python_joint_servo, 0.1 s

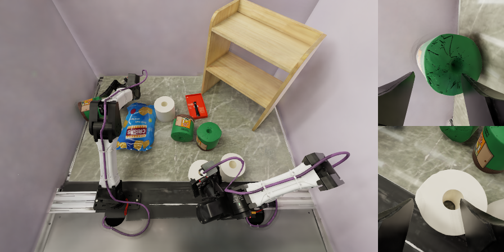R joints 105 66 38 -33 65 58, 75 -53 136, 82 43 -37, 48 -88 3, 68. L joints -4 135 104 -26 -65 30, 504 431 102, 30 88 -36, -3 -37 -93, 70. Camera -121 11 857, 52 -3 -86, -2 -100 2
right.servo_j([1.829, 1.156, 0.665, -0.584, 1.133, 1.008])
right.gripper.move(0.068)
left.servo_j([-0.078, 2.355, 1.807, -0.455, -1.134, 0.525])
left.gripper.move(0.070)

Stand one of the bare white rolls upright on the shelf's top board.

right.servo_j([1.775, 1.167, 0.541, -0.252, 1.085, 0.818])
left.gripper.move(0.069)
